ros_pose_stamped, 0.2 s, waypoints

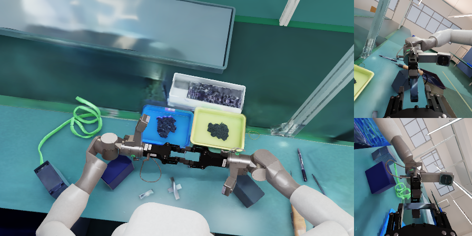R 359 -39 214, 3 100 0, 50 -1 87, 54. L 358 -18 214, -4 -100 0, -86 3 50, 43. Camera 19 -13 1245, 42 3 -91, 10 -99 2
right_pose: {position: {x: 0.3586, y: -0.0393, z: 0.2141}, orientation: {x: -0.194, y: -0.681, z: -0.685, w: 0.171}}
right_gripper: {position: 0.0538}
left_pose: {position: {x: 0.3579, y: -0.0181, z: 0.2141}, orientation: {x: 0.608, y: -0.363, z: 0.340, w: 0.619}}
left_gripper: {position: 0.0425}

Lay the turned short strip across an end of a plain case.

right_pose: {position: {x: 0.3586, y: -0.0378, z: 0.2160}, orientation: {x: -0.194, y: -0.680, z: -0.686, w: 0.171}}
right_gripper: {position: 0.0404}
left_pose: {position: {x: 0.3576, y: -0.0196, z: 0.2150}, orientation: {x: 0.607, y: -0.365, z: 0.341, w: 0.618}}
left_gripper: {position: 0.0424}
